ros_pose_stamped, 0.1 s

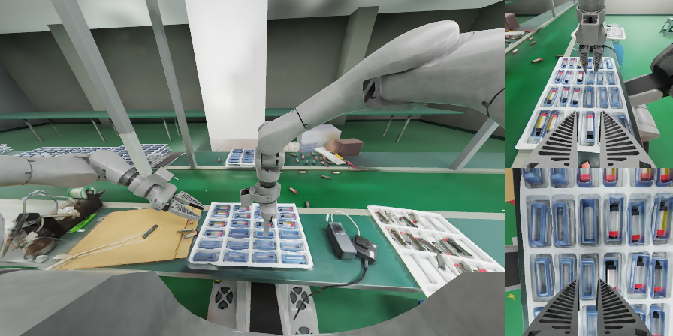R 146 -17 56, 0 0 -100, 100 -5 0, 32. L 154 248 152, 0 -76 -65, -100 0 0, 39. Base. Camera -236 24 577, 86 2 -50, 1 -100 -2
right_pose: {position: {x: 0.1462, y: -0.0171, z: 0.0556}, orientation: {x: 0.726, y: 0.687, z: 0.000, w: 0.003}}
right_gripper: {position: 0.0318}
left_pose: {position: {x: 0.1539, y: 0.2485, z: 0.1519}, orientation: {x: 0.640, y: -0.643, z: 0.299, w: 0.297}}
left_gripper: {position: 0.0385}
base: {forward: 0.0000, left: 0.0000, turn_left: 0.000}

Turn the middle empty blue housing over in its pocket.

right_pose: {position: {x: 0.1464, y: -0.0166, z: 0.0435}, orientation: {x: 0.726, y: 0.687, z: -0.001, w: 0.002}}
right_gripper: {position: 0.0337}
left_pose: {position: {x: 0.1540, y: 0.2485, z: 0.1522}, orientation: {x: 0.640, y: -0.643, z: 0.298, w: 0.297}}
left_gripper: {position: 0.0400}
base: {forward: -0.0001, left: -0.0001, turn_left: -0.001}
